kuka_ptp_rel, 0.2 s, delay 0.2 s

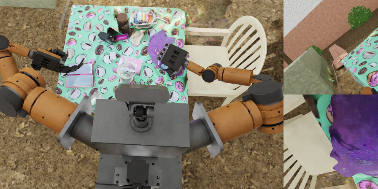R joints 132 -63 16 74 -87 -20 -67, 460 -144 30, 24 -18 -95, -90 -42 -14, 54, tips -93 -74 149, -108 -131 153, -81 -146 151, -37 -90 42, -19 -109 34. L joints -70 -55 -154 95 -110 -125 -16, 431 509 146, 94 0 -35, 1 -100 3, 151, tips -94 46 167, -183 207 115, -160 232 110, -37 91 42, -19 109 34. Camera -300 -7 1375, 37 1 -93, 6 -100 1

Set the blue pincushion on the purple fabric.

R: PTP_REL {A1 -0.56, A2 2.72, A3 2.30, A4 3.62, A5 3.20, A6 1.69, A7 1.29}
R: GRIP(68.8)
R: SET_thumb({thumb_x 0.0, thumb_y 1.6, thumb_z 1.4})
R: SET_index({index_x -4.8, index_y -5.7, index_z 0.1})
R: SET_middle({middle_x -5.1, middle_y -6.6, middle_z 0.2})
